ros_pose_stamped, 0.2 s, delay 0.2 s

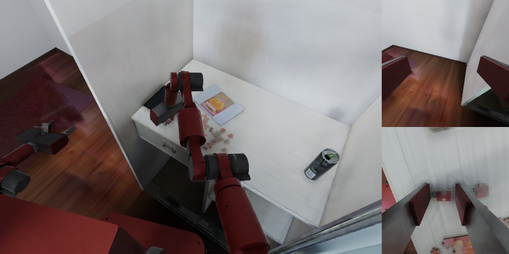R 614 0 16, 14 20 -97, 82 -57 0, 34. L 462 410 44, 92 -3 -40, -2 -100 1, 92. Camera 54 -236 802, 57 13 -81, 23 -97 0
right_pose: {position: {x: 0.6142, y: 0.0004, z: 0.0155}, orientation: {x: -0.879, y: -0.460, z: -0.109, w: 0.054}}
right_gripper: {position: 0.0337}
left_pose: {position: {x: 0.4619, y: 0.4100, z: 0.0441}, orientation: {x: 0.836, y: -0.006, z: 0.549, w: 0.011}}
left_gripper: {position: 0.0917}

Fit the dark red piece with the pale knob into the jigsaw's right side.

right_pose: {position: {x: 0.6144, y: 0.0006, z: 0.0146}, orientation: {x: -0.879, y: -0.460, z: -0.109, w: 0.054}}
right_gripper: {position: 0.0266}
left_pose: {position: {x: 0.4622, y: 0.4123, z: 0.0450}, orientation: {x: 0.836, y: -0.007, z: 0.549, w: 0.011}}
left_gripper: {position: 0.0916}
